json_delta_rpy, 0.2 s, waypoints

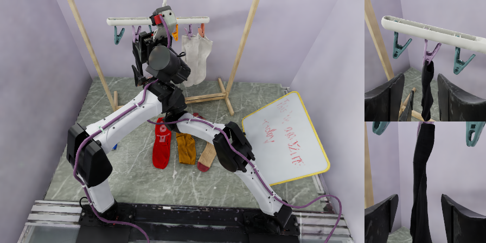R 468 204 337, 63 49 61, 61 -79 1, 62. L 424 174 463, 77 62 15, 63 -78 -2, 47. Camera -126 46 831, 57 0 -82, 4 -100 3

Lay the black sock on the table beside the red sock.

{"right": {"position": {"x": 13.7, "y": 3.5, "z": -1.4}, "rotation": {"roll": -0.4, "pitch": 0.9, "yaw": -1.2}, "grip": 0.70}, "left": {"grip": 0.54}}
